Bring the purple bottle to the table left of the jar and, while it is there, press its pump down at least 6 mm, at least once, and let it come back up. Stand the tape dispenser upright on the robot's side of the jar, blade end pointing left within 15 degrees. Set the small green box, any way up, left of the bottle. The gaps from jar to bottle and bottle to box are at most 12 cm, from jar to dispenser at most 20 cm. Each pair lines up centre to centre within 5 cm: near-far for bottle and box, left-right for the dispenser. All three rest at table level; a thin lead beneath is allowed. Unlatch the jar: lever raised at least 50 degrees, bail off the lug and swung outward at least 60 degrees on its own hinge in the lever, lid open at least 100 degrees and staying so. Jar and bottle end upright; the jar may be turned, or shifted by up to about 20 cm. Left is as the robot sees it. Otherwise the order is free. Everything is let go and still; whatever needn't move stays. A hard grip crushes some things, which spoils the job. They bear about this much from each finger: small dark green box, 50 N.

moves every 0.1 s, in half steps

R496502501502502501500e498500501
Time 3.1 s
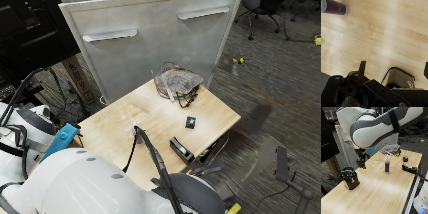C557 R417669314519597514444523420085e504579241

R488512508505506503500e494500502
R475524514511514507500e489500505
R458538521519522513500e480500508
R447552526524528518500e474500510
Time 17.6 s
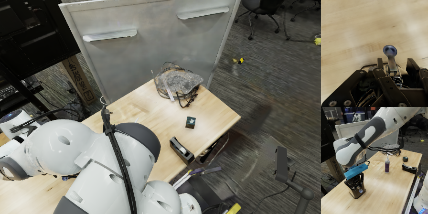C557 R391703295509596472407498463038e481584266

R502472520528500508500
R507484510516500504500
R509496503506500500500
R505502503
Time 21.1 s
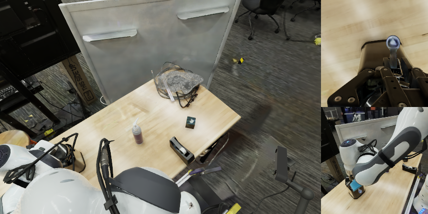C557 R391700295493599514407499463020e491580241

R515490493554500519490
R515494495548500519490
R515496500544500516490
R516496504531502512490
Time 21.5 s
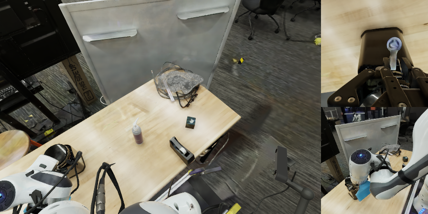C557 R391699294484592535408498462020e495582230

R514496506521502506490
R513498509511504501490
R512500511506504500490
R512500511506504498490
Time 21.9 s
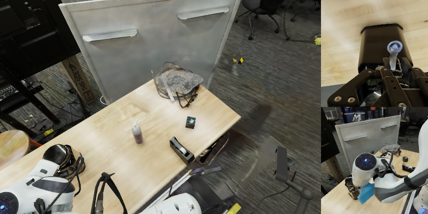C557 R392699293481590539408498461020e495583225

R512502513504504499490
R512502513
R512502511
R511500509
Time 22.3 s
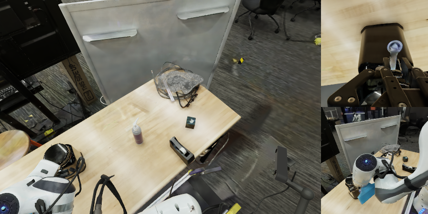C557 R392699294482590541407498462020e495583224

R508500506
R505500503
hold
hold
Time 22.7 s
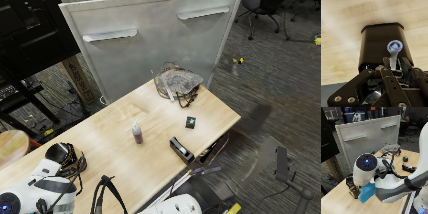C557 R393699295482589541407499463020e495583223

hold
hold
R499500498499500498514
R499500498499500498512
R499500498499500498512
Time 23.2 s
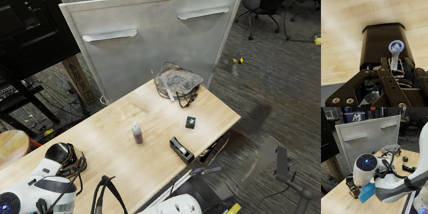C557 R394699295483589541407499464030e495583223

R496500495500498500505
R493500492
R491500492
R494498494
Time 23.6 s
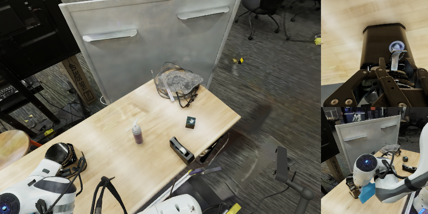C557 R394699295483589542407500463032e495584223

R494498495
R495498497
R495498497
R495498497
R491488513498502501500
R486478529498504501500
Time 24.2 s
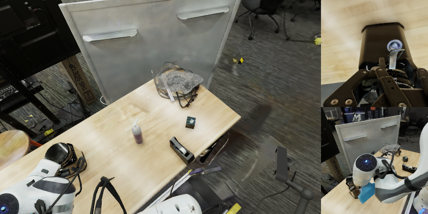C557 R393698295483589542407499463032e495584223

R490480528
R495488525
R501498516
R503502510
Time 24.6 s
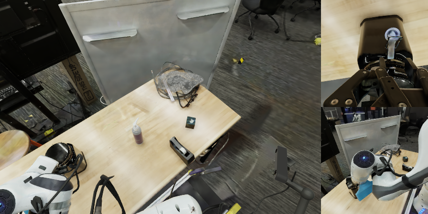C557 R391696297482589542406498465032e495584223

R504504507
R504504507
R502504508
R499504504
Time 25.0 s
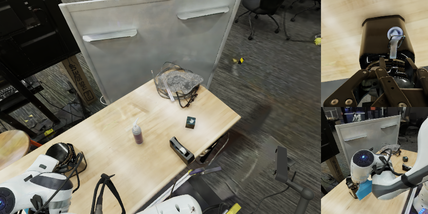C557 R392696298483589542406499465032e494583224

R499504502
hold
hold
hold
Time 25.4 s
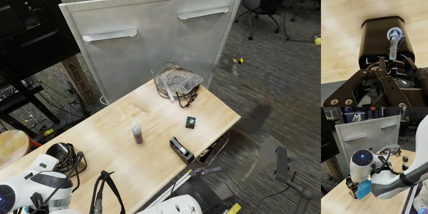C557 R392696298484590541406499465032e494583225

hold
hold
R501498502502500499468
R501498502502500499468
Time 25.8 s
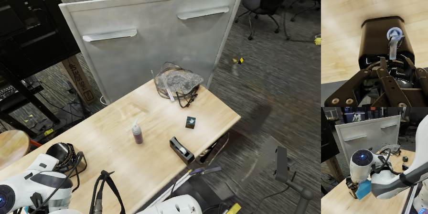C557 R392696298484590541406499465024e494583225

R501498502502500499471
R501498502502502501480
R501498502502502501488
R501498502502502501488
R501498502502502501488
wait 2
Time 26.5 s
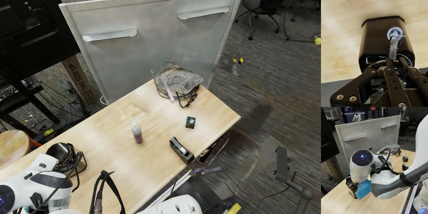C557 R392696298484590541407499464012e494583225

hold
hold
R498464509505502503490
R496428516512500505490
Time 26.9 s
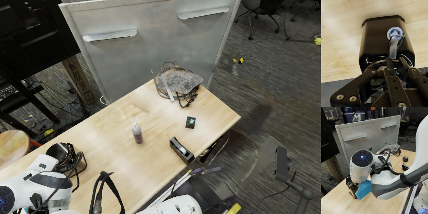C557 R392696299484589542406499465012e494583224

R487390539517500507490
R478360559524500510490
R476368566509498503490
R476390566495496497490
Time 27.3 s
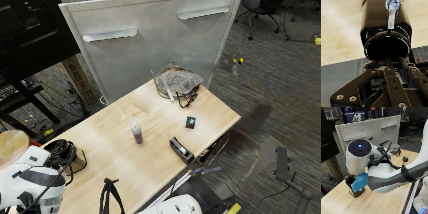C557 R389682305482585549406498467012e497584220

R479422554476494489490
R479450540460494485490
R473470529447492485490
R467478523441490484490
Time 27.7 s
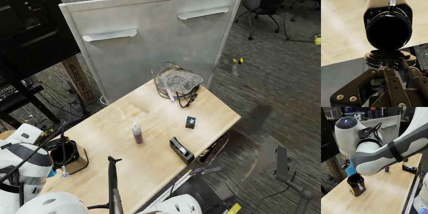C557 R389671314490592538405502470012e495582230

R465482521439490485490
R463484522437490486490
R459488525435490484490
R458492527435490484490
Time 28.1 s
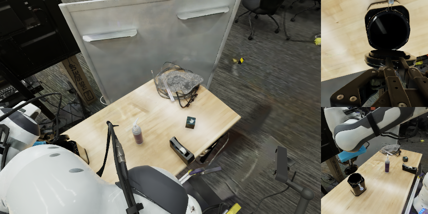C557 R388667320498599515405503470012e490580247

R455496532433490485490
R454500533433490487490
R452504533433490487490
R451506532435490486490
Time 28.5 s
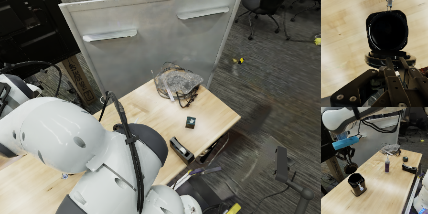C557 R386665327507599489405503470012e482584269

R454510520447490491490
R455512516454490493490
R457514509458490494490
R459512504462490493490
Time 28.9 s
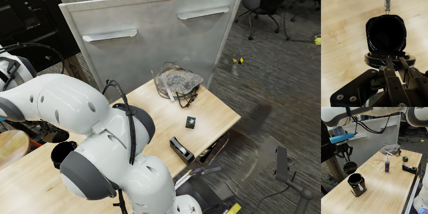C557 R384666332511595472405502470012e476592285

R461512501465490494490
R463512495474492495490
R465512494476492497490
R467512493476494497490
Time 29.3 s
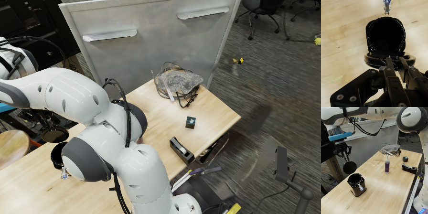C557 R383666335515591461405502468012e470601294

R467514493475494495490
R467514495474494495490
R468514491480494498490
R471514486485496498490
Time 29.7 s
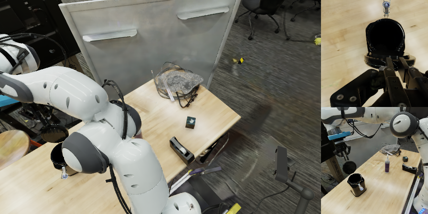C557 R382667337517587454405501468012e465608299

R473510481489496499490
R475510478492496500490
R474510477492496500490
R474510477494496500490
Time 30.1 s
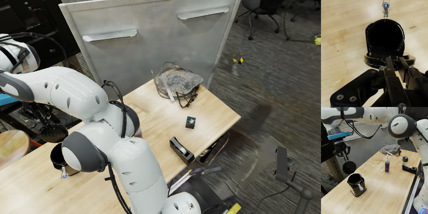C557 R381667337517587453405501468012e464610300

R477510478494496500490
R482510481494496500490
R490510486494498500490
R493510490494500500490
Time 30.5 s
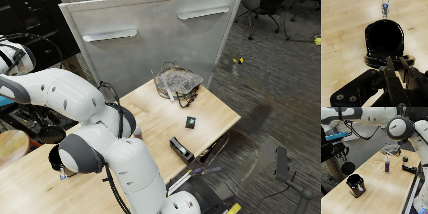C557 R379666336518586453406501466012e461612300

R495512491494500502490
R497510490494500502490
R495510491
R495510491
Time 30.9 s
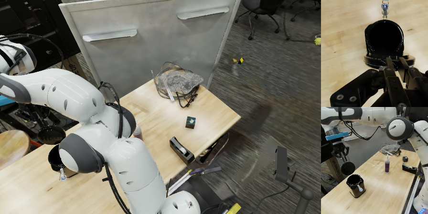C557 R379667335518586451406500466012e461613300

R498510494
R499510496
R499510498
R499510498
R499510498
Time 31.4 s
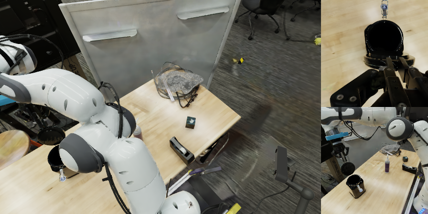C557 R378667335517585451406500466012e461613300

R499510498500498500540
R499510498500498500540
R499508498500498500540
R504504505502500499540
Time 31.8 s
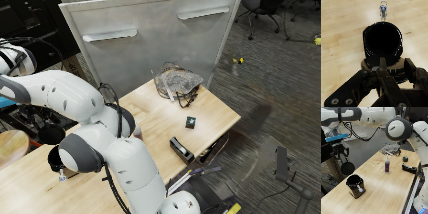C557 R378668333518584449406499466030e460613300

R505496511504500501540
R506492513504500501537
R507490510504500501528
R507490510504500501520
